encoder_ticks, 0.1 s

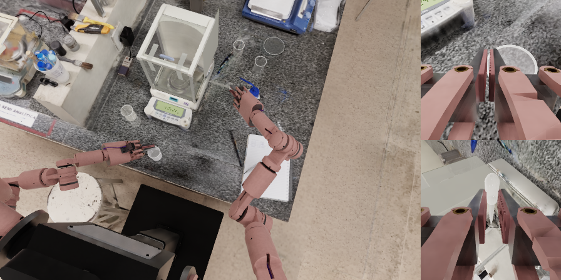R joints -53 103 125 -88 23 83 56, 639 -144 253, 61 55 -57, -62 -11 -77, 11. L joints -76 -87 147 -127 25 58 -22, 363 113 90, 54 -59 -60, -74 -67 0, 3. Camera 169 -216 1220, 26 9 -96, 32 -95 0
1447,3225,3469,1045,2314,2990,2691,11,1185,1058,3721,605,2335,2704,1803,3

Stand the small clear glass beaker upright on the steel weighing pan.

1442,3231,3466,1044,2313,2985,2691,0,1145,1099,3712,515,2282,2780,1808,0
